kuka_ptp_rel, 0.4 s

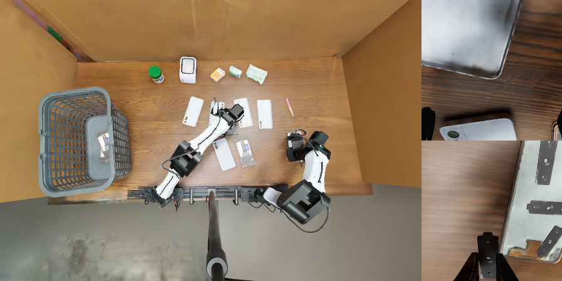R joints -38 91 54 -53 -2 -48, 212 -409 69, 5 -1 -100, 17 -99 2, 14. L joints -42 137 114 -71 0 -50, 329 -57 43, -5 3 -100, 9 -100 -4, 95. Camera 141 1 1019, 15 0 -99, 0 -100 0

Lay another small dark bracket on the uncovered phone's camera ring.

R: PTP_REL {A1 8.74, A2 -5.69, A3 -4.82, A4 -1.93, A5 -0.05, A6 6.83}
R: GRIP(9.5)
L: PTP_REL {A1 5.99, A2 -0.62, A3 -0.16, A4 -0.25, A5 -0.28, A6 10.17}
L: GRIP(95.2)
